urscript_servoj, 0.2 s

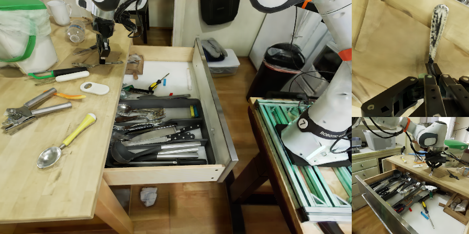R joints -22 52 0 -62 15 125 -57, 777 -269 23, 26 13 -96, -45 89 0, 5. Camera 498 364 425, -4 -65 -76, -100 -1 6
servoj([-0.3917, 0.9158, 0.0045, -1.0814, 0.2666, 2.1790, -1.0035])
rq_move(240)

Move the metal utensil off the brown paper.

servoj([-0.3738, 0.8739, 0.0007, -1.1470, 0.2659, 2.2022, -0.9903])
rq_move(255)
